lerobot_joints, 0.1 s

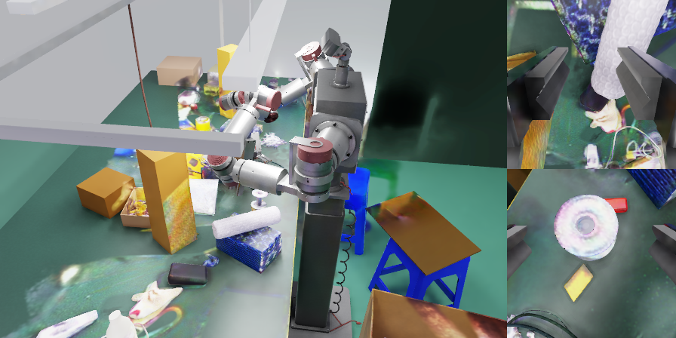R joints 151 -92 -114 -71 62 108 -54, 236 8 150, -26 49 -83, 89 45 -1, 82. L joints 2 96 -33 -97 -89 135 19, 284 218 262, 14 24 -96, -68 73 8, 36. Camera 62 1369 1151, 11 -82 -56, -99 -14 0
{"right_j1.pos": 151.2, "right_j2.pos": -91.6, "right_j3.pos": -113.7, "right_j4.pos": -71.2, "right_j5.pos": 62.2, "right_j6.pos": 108.4, "right_j7.pos": -54.0, "right_grip.pos": 99, "left_j1.pos": 2.5, "left_j2.pos": 96.2, "left_j3.pos": -32.5, "left_j4.pos": -97.4, "left_j5.pos": -89.1, "left_j6.pos": 134.8, "left_j7.pos": 19.3, "left_grip.pos": 44}

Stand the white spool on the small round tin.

{"right_j1.pos": 147.9, "right_j2.pos": -81.8, "right_j3.pos": -108.9, "right_j4.pos": -80.2, "right_j5.pos": 68.7, "right_j6.pos": 112.0, "right_j7.pos": -49.5, "right_grip.pos": 100, "left_j1.pos": 2.5, "left_j2.pos": 96.2, "left_j3.pos": -32.5, "left_j4.pos": -97.4, "left_j5.pos": -89.1, "left_j6.pos": 134.8, "left_j7.pos": 19.3, "left_grip.pos": 44}
